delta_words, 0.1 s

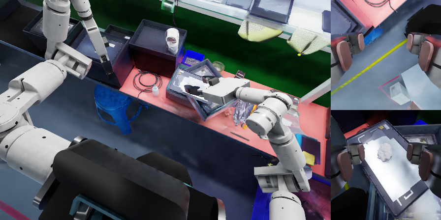R 160 782 482, -42 70 58, 86 10 50, 101. L -294 726 537, -2 100 -8, 43 -6 -90, 102. Camera 1025, 0 92 39, 100 0 0

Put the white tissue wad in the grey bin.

R right 4 up 1 away 2 tipaway 0 L right 0
